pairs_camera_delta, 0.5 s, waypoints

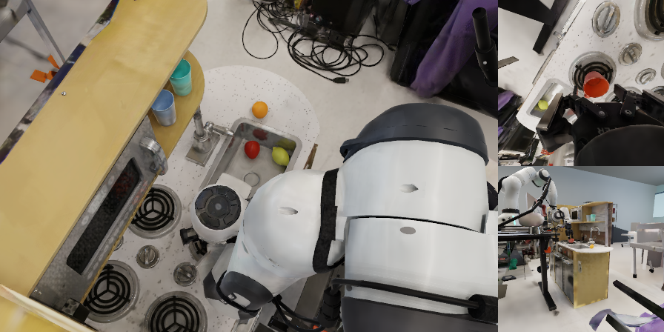R -73 143 1029, -8 25 96, -94 29 -16, 83. Camera 1045, 0 -45 -89

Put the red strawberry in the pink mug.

position x=+17 y=-57 z=+4 rotation rx=+1.7 ry=+1.2 rz=-0.3 grip=-1
